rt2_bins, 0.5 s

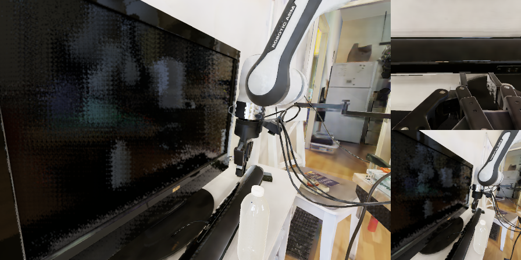R 138 485 154, -2 5 -100, -96 27 3, 31. Camera -453 505 410, 95 22 -22, 23 -97 4

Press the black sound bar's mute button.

0 92 146 124 121 127 127 225
